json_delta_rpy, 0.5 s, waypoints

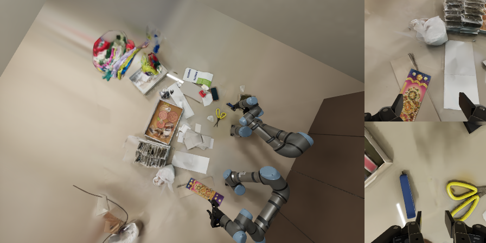R 131 -567 143, 12 3 -99, 56 82 9, 41. L 378 364 423, 48 -1 -88, -1 -100 1, 88. Camera 680 -280 1434, 1 -4 -100, -99 -12 0

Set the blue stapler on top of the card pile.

{"right": {"position": {"x": -61.9, "y": -26.7, "z": -59.5}, "rotation": {"roll": -1.8, "pitch": 7.1, "yaw": 11.2}, "grip": 0.57}}
